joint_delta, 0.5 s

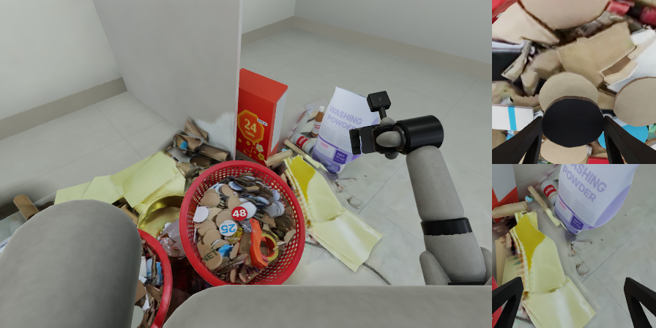R joints 0 20 4 -126 7 73 -1, 591 -284 477, 75 -13 -65, 2 -98 22, 89. L joints 13 38 12 -89 -39 34 -69, 372 478 197, 2 -1 -100, -61 -79 0, 52. Torso joints 178. Base. Camera 65 60 914, 70 0 -72, 0 -100 0

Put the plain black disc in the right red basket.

R500500500500500500500499 L508509504480503508492494 B500500500
